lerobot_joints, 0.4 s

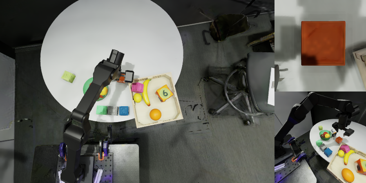R joints -22 142 130 -61 -3 -13, 512 -197 138, 28 -7 -96, -15 -99 2, 76. Camera 262 -305 870, 21 0 -98, 0 -100 0
{"j1.pos": -21.8, "j2.pos": 141.7, "j3.pos": 129.8, "j4.pos": -61.1, "j5.pos": -2.5, "j6.pos": -13.0, "grip.pos": 88}

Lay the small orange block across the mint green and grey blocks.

{"j1.pos": -21.7, "j2.pos": 146.2, "j3.pos": 128.3, "j4.pos": -55.0, "j5.pos": -3.5, "j6.pos": -13.2, "grip.pos": 88}
